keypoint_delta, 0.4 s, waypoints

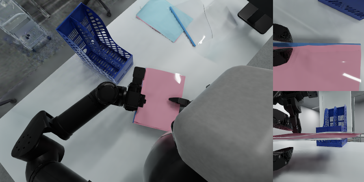R 177 793 130, -97 5 24, 5 100 -1, 41. L 11 785 128, 12 98 13, 97 -9 -23, 13. Camera 860, 0 98 22, 100 0 0

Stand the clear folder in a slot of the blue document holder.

R495500501502541497498459498 L500500500488501503512499497
